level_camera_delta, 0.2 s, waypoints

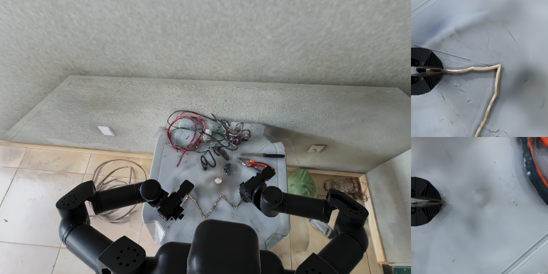R 215 1169 268, 0 100 0, 64 0 -77, 4. L -114 1169 192, 0 100 1, 80 0 -60, 4. Camera 1183, 2 89 45, 100 -2 0

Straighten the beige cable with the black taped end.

R510490496500512500496 L493490505499516500496
